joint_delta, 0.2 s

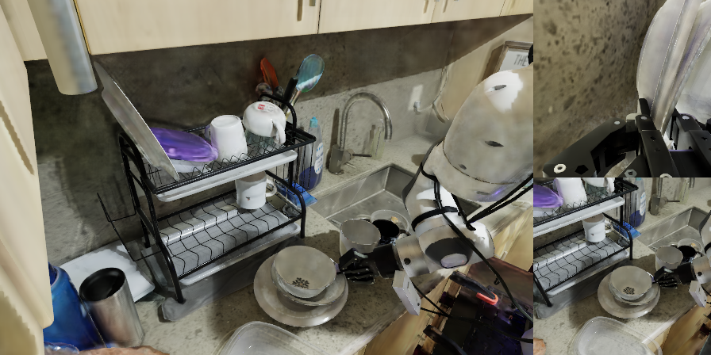R joints 63 35 -48 -159 160 109 -77, 449 102 197, 75 43 -51, 33 43 84, 17. Camera 233 620 816, 55 -65 -53, -76 -65 1

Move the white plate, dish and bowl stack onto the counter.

R500499500501495508505523
